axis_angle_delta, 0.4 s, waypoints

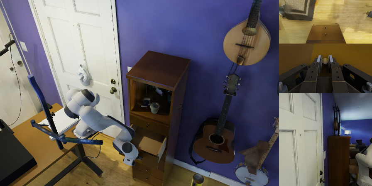R 534 26 -592, -11 39 -91, -97 -25 1, 15. Camera 1179 -681 856, -50 59 -64, 77 64 -1

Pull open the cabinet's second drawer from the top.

position: 0.3 -1.5 -0.2; rotation: -0.67 -0.74 -0.02 0.9; gripper: 0.0
